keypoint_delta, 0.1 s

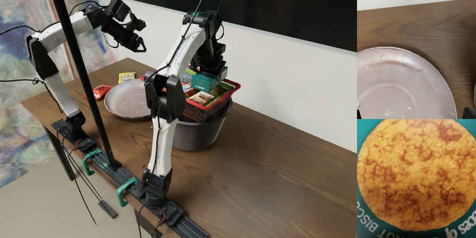R 124 414 766, 26 89 37, 83 -2 -55, 71. L -169 397 982, 52 69 50, 69 0 -72, 59. Camera 759, 1 64 77, 100 -1 0

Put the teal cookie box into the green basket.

R481507499518500499503498493 L500500500503500496497500503
